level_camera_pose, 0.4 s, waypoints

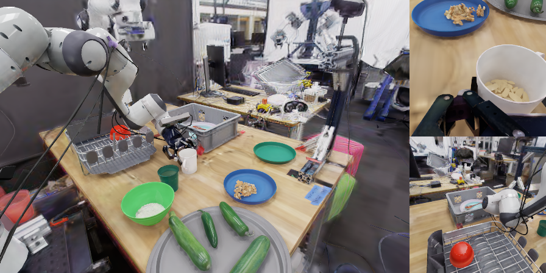R -88 451 735, 53 50 -69, -79 0 -61, 71. Camera 502, -2 43 90, 100 5 0
R478613434553550431421500439071

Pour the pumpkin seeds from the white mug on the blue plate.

R478612433552551432420500439031
